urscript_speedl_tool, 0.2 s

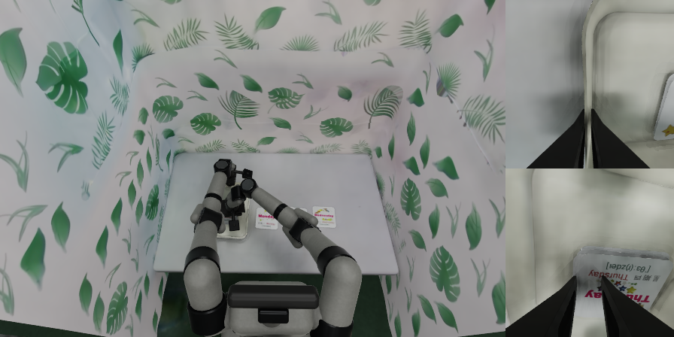R -113 1218 544, -3 100 0, -99 -3 -12, 27. L -135 1214 697, 0 100 -5, -8 -5 -100, 5. Camera 1242, -2 84 54, 100 2 0

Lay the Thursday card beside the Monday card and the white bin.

speedl(in_tool([-0.009, 0.043, -0.004, -0.21, 0.01, -0.02]), a=5) # right
rq_move(201) # right
speedl(in_tool([0.000, 0.000, 0.000, 0.00, 0.00, 0.00]), a=5) # left
rq_move(255) # left
